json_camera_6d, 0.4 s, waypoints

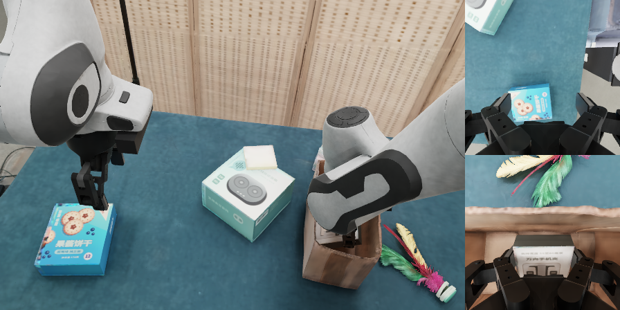R 262 167 853, 21 71 67, -20 71 -68, 66. L -200 45 620, -3 66 75, -9 74 -66, 85. Camera 803, 3 -69 -73
{"right": {"position": [0.262, 0.167, 0.853], "rotation": [0.955, -0.009, -0.295, -0.203, 0.707, -0.678], "gripper": 0.066}, "left": {"position": [-0.200, 0.045, 0.620], "rotation": [0.996, 0.088, -0.033, -0.088, 0.745, -0.662], "gripper": 0.085}}

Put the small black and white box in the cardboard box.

{"right": {"position": [0.263, 0.171, 0.863], "rotation": [0.967, 0.032, -0.253, -0.200, 0.710, -0.676], "gripper": 0.026}, "left": {"position": [-0.200, 0.045, 0.620], "rotation": [0.996, 0.088, -0.033, -0.088, 0.745, -0.662], "gripper": 0.085}}
